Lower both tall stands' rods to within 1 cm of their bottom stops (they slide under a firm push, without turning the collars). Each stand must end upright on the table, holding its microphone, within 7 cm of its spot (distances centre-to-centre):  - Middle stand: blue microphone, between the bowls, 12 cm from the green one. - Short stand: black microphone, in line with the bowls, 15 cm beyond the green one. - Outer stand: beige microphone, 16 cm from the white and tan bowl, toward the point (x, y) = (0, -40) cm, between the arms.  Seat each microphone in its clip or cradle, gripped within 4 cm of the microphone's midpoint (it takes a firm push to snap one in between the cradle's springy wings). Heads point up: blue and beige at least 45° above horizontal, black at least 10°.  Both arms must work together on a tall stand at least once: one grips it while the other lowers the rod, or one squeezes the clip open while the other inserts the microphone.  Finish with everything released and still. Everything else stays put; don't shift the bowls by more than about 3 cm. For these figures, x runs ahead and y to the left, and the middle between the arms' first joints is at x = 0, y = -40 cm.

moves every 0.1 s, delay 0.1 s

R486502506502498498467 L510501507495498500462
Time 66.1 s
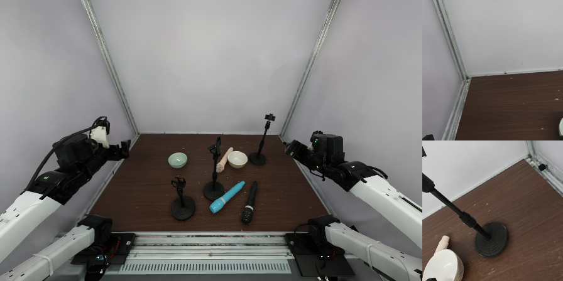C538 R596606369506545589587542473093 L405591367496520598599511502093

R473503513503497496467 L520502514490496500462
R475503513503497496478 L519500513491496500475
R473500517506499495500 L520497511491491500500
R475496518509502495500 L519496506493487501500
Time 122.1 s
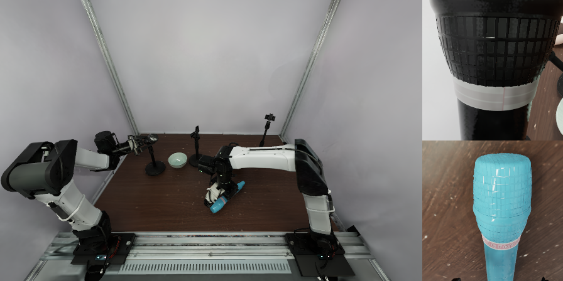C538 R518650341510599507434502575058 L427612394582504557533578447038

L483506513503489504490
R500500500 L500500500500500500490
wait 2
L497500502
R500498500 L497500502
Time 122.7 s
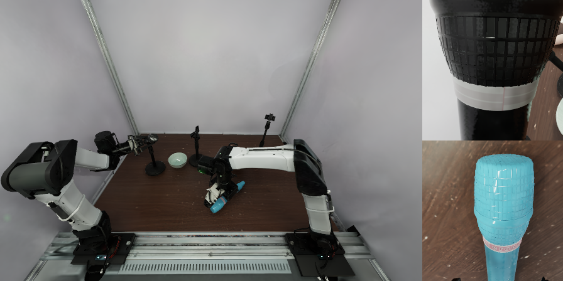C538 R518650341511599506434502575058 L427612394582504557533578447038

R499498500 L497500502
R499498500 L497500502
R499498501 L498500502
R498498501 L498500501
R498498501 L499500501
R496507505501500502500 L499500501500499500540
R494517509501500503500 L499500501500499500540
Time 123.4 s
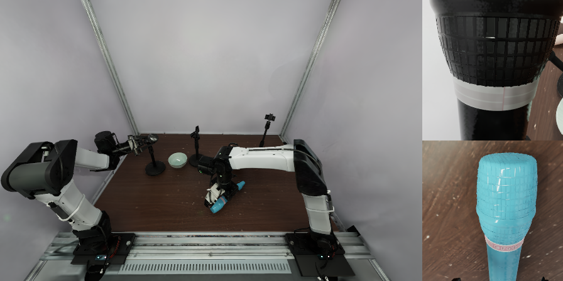C538 R518650341511599506434503575058 L427612394582504557533578447038

R494525510501500503500 L498500502500499500540
R496533510 L498486504509499503507
R500536507 L498475505515499504500
R501535508 L498474505516499504500
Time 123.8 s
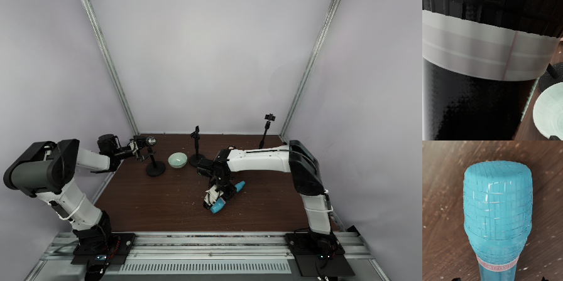C538 R517655341510599506434502575058 L428619393582510556536568436079

R502532507 L499474505516500504500
R503530505500499501500 L499475504515500503500
R503522505500499501460 L499478502513500503500
R501515505500499501460 L500485500509500502500
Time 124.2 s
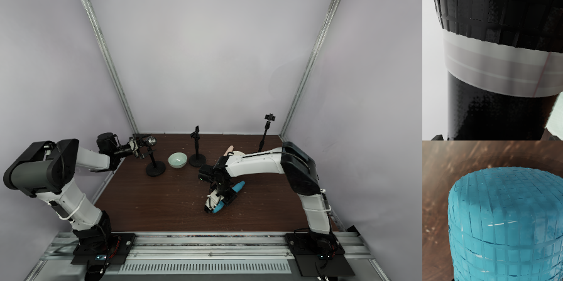C538 R518663341511599506434503575052 L427616394582507557535573442079

R500509505501499501460 L500492499505500501500
R502507504500499501465 L500498500
R502507504500499501465
R502507504500499501465 L500503500
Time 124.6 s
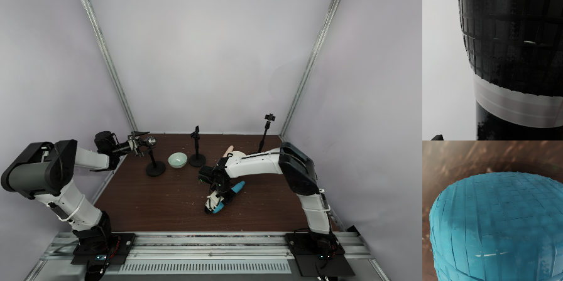C538 R518664341511599506434503575036 L427612394582504558533578448079

R502507504 L491503494
R502507504 L482503488
R502507504 L474503480
R502507503 L473504473497501499500
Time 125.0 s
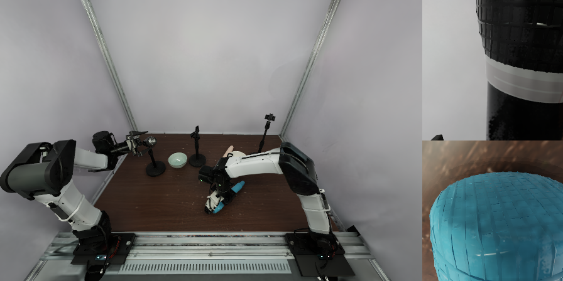C538 R518665341511599506433503575036 L424611394581503559534579449079

R502507504 L481509462494500497495
R502507503 L490512454491500495495
R502507503 L497513452490499494500
R502507503 L503517453488499492500
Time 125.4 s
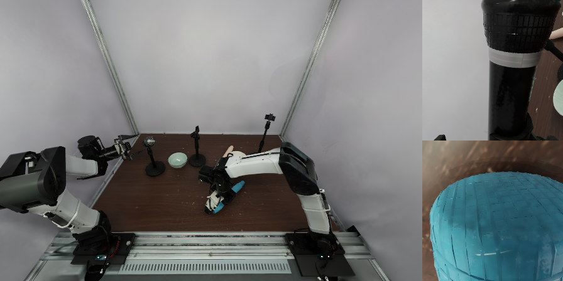C538 R518665341511599506433503574036 L416610384579502562536580451075

R502507503 L506525455486498491500
R502507503 L508533455483497489500
R502507503 L507527467485498491500
R502497503 L518524478484497490500
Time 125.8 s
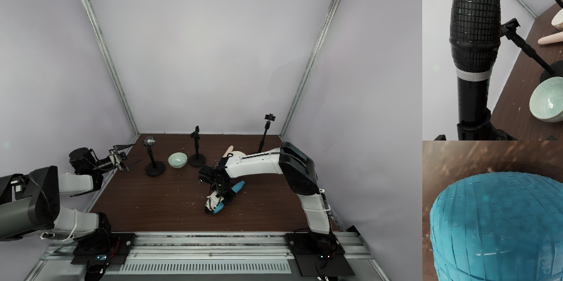C538 R518665341511599506433503574036 L418614371576502564541575448075

R502486503 L529525488482497489500
R502478503 L537533490478496488500
R502465510501502505490 L540532498477495488500
R501452516501504510490 L535527508478491489500
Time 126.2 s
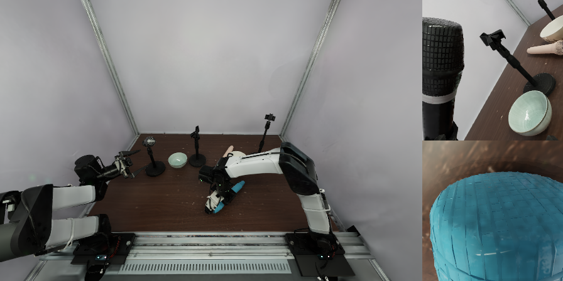C538 R518664342511599506433503574036 L428617365578503563544568442075

R499442520502505514490 L532525514479489490500
R496435524502506518490 L528526516480486489500
R493436526502506520490 L525524518482484489500
R493442524501505520490 L521520517486483489500
